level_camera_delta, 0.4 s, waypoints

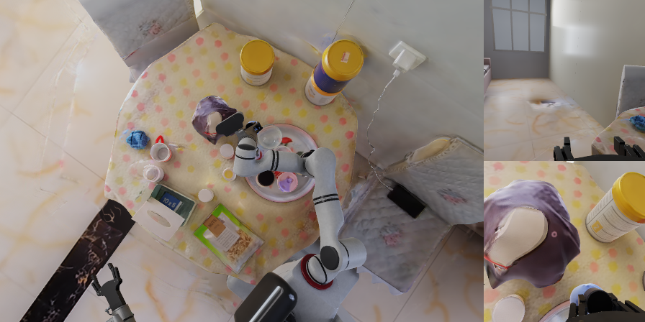R 23 1344 235, 6 90 42, 83 -28 48, 34. L -491 1321 -276, -54 28 79, 82 -5 58, 63. Camera 1534, -1 100 8, 100 1 0

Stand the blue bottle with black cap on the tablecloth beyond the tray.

R518538572501467501466
